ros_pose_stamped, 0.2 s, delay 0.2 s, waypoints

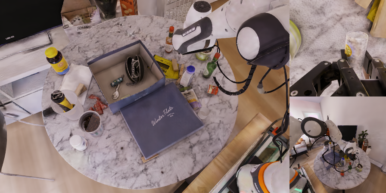R 642 -286 53, 16 -8 -98, 49 87 1, 29. Camera 240 320 884, 35 -28 -89, -65 -76 -1
pose: {position: {x: 0.6416, y: -0.2864, z: 0.0526}, orientation: {x: 0.253, y: 0.963, z: -0.020, w: 0.090}}
gripper: {position: 0.0291}

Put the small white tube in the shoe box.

pose: {position: {x: 0.6324, y: -0.2893, z: 0.1812}, orientation: {x: 0.253, y: 0.964, z: -0.019, w: 0.086}}
gripper: {position: 0.0004}
